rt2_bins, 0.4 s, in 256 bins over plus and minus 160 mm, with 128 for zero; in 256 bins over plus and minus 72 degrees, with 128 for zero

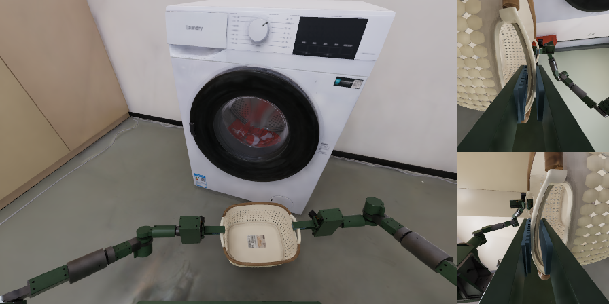R 495 -260 197, -4 99 -10, 9 -9 -99, 10. L 477 29 199, 7 -99 -10, -9 -10 99, 9. Base. Camera 139 -2 893, 75 1 -66, 0 -100 0

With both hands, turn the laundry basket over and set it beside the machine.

0 114 118 140 130 85 128 255 115 118 140 131 85 127 255 128 128 128
